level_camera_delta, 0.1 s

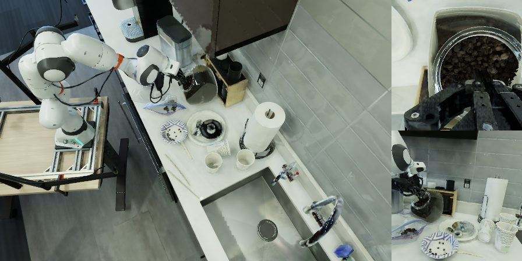R -53 1148 898, 55 82 15, -26 0 97, 6. Camera 1307, 0 89 46, 100 0 0

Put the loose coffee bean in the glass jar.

R507507504500499499494
